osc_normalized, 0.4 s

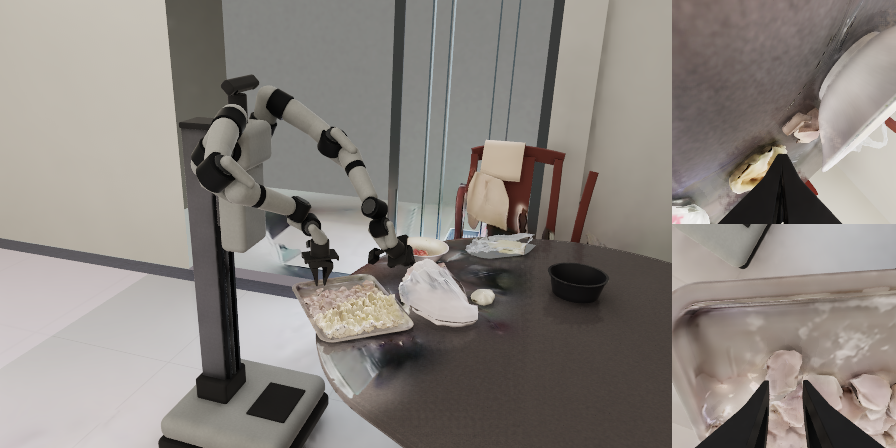R 313 -142 40, 0 0 -100, 83 56 0, 21. L 544 76 45, 42 61 -67, -15 77 61, 0. Camera 906 -1659 820, -32 88 -34, 94 34 0

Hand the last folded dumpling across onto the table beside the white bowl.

[-0.002, -0.011, -0.022, 0.000, 0.000, 0.000, 0.51, 0.000, 0.000, 0.000, 0.000, 0.000, 0.000, 0.99]
